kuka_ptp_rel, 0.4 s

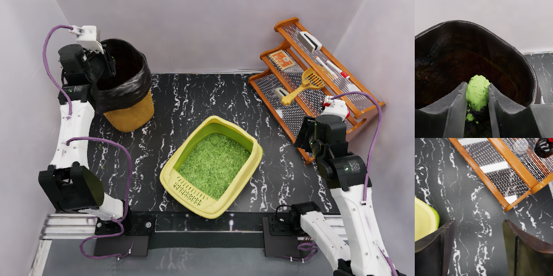R joints 11 41 59 -52 18 14, 221 -310 273, 83 -18 -53, -22 -98 0, 55. L joints 9 84 85 -13 13 2, 463 340 361, 98 -8 -21, -7 -100 2, 24. Camera -185 3 956, 50 1 -86, 1 -100 -1

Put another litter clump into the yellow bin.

R: GRIP(55.6)
L: PTP_REL {A1 1.67, A2 1.66, A3 1.06, A4 0.33, A5 0.24, A6 0.00}
L: GRIP(20.3)
